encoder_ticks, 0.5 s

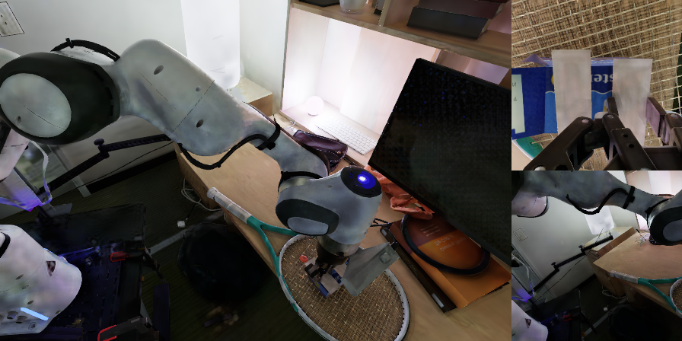R joints 10 47 -26 -92 25 133 -137, 675 -140 68, 0 0 -100, -94 -34 0, 34. Camera 432 -379 715, 19 70 -69, 97 -26 0
2163,2580,1751,1003,2336,3562,493,34

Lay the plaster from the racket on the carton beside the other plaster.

2162,2583,1751,1013,2333,3554,500,0
